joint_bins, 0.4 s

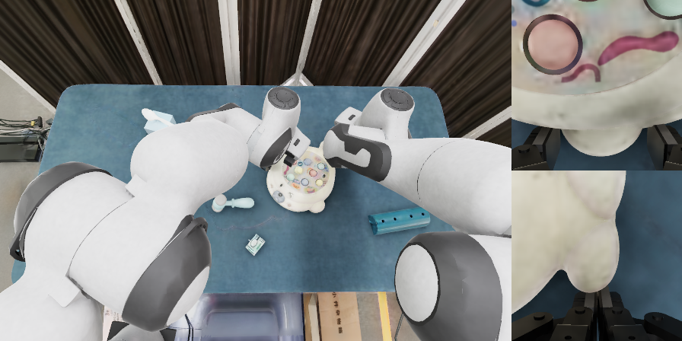R joints -4 30 3 -116 -2 146 -97, 599 -270 44, 0 0 -100, 79 -62 0, 1. L joints -25 39 -2 -103 0 142 47, 578 -42 25, -2 -2 -100, -88 48 1, 54. Camera 219 -11 852, 35 2 -93, 12 -99 2

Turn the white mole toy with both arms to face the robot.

127 145 140 158 115 114 89 1 121 114 136 102 113 142 82 162
